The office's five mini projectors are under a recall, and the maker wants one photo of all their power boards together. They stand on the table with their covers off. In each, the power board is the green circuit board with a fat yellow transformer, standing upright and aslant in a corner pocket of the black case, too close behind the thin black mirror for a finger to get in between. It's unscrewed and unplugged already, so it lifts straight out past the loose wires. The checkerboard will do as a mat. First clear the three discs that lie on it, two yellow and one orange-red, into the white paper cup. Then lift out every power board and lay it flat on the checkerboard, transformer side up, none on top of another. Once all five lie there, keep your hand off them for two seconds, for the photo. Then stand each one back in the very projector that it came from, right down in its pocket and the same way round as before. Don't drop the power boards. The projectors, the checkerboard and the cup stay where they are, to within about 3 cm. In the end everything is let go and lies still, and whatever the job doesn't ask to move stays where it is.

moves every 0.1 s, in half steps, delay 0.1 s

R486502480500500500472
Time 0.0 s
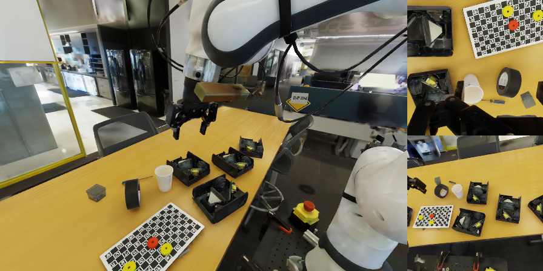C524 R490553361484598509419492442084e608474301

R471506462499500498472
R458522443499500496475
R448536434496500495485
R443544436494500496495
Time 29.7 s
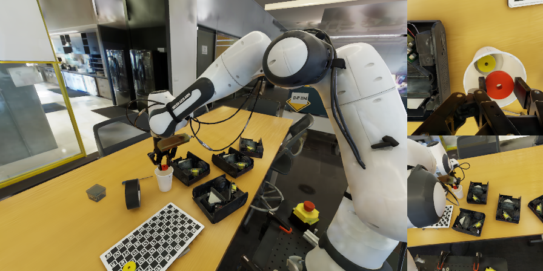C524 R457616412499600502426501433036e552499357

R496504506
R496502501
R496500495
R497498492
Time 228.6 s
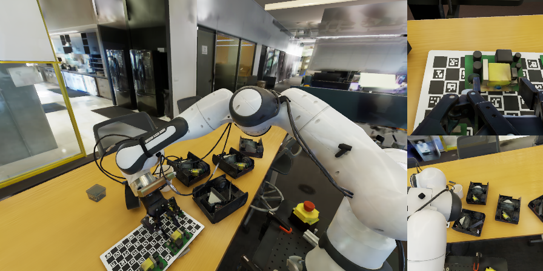C524 R477639347560563450436499423049e537534367

R504508501506502504500
R503506501506502504500
R503504501506500506500
R502504499506500506500
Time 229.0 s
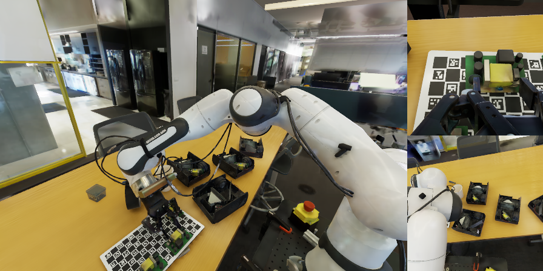C524 R478640347559563450436499423049e537534367

R504502501506500504500
R504498501
R503498503
hold
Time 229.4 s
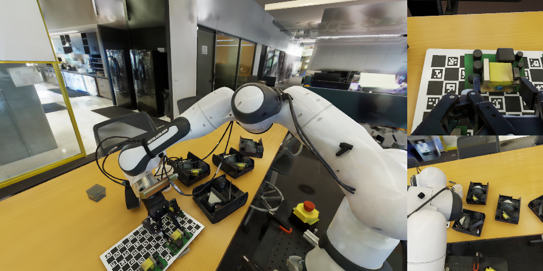C524 R478641347558565451436499423049e538532368

hold
hold
hold
hold
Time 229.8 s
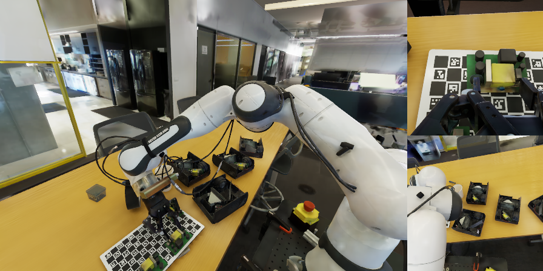C524 R478640347558566452436499423049e538531368

hold
hold
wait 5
R497502499500500500460
R497502499499500498460
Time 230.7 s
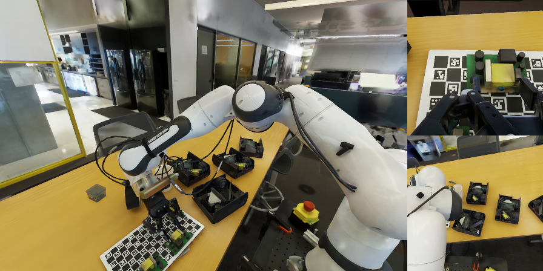C524 R478640347558566452436500423047e538531368

R497502499499500498460
R498502501500500500465
R500502500499500498466
R500502500499500498466
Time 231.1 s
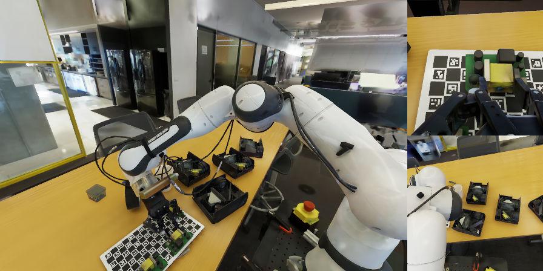C524 R478640347558566452436500423035e538531368

R500502500499500498466
hold
hold
hold
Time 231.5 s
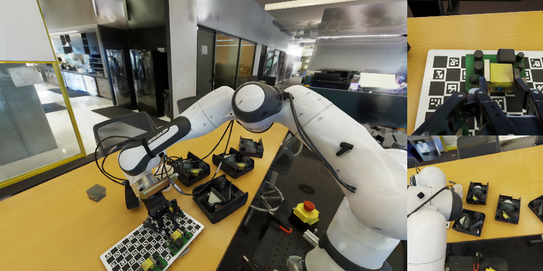C524 R478640347558565451436500423035e538531368

hold
R500492500
R500484500
R499448504503498503490
R500414506504498505490
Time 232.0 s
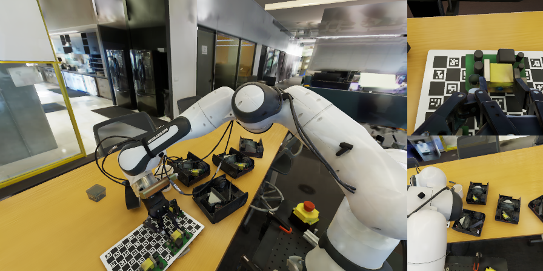C524 R478640347558565451436500423035e539531368

R516388522512492517490
R539372537522488526490
R566380548529484534490
R588398555533482539490
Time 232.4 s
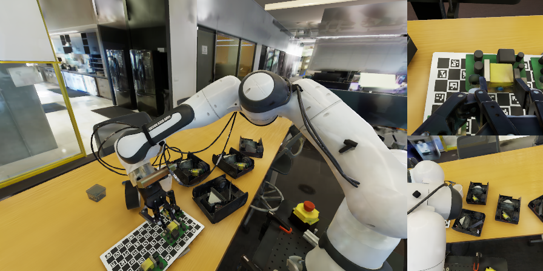C524 R475629349553572455437498422035e543522367

R609422558534478541490
R620440561536478540490
R607462542527482528490
R610468545527482528490
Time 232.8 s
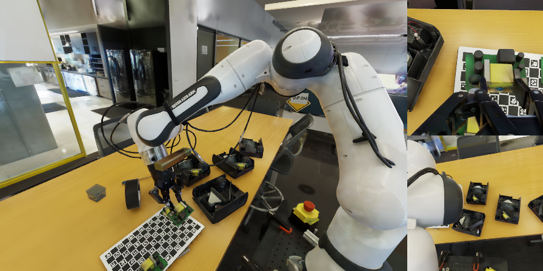C524 R481617358538587469443496418035e559500363

R605470549529480532490
R588476536522484526490e578398376
R599474543525486527490e578400346
R601472548527486533490
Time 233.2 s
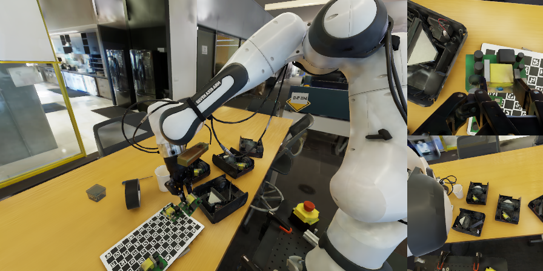C524 R489614364526594481449497414035e571486353

R589478540522488526490
R602476552527488528490
R604478558529486532490
R591482550527490526490
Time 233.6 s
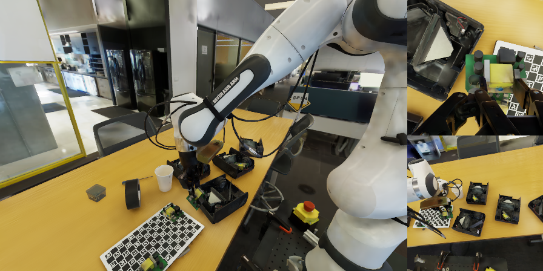C524 R496611369511599488455494411035e578478337

R603482560529490528490
R606480568531488533490
R591484558527490526490
R595482563527490528490
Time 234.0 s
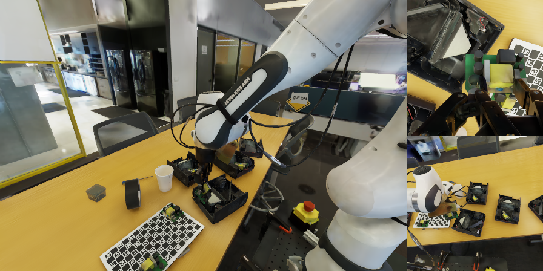C524 R504610376495600495461494408035e582474320

R595480563528488535490
R580482550523492528490
R588484555524490530490
R589484557526490535490
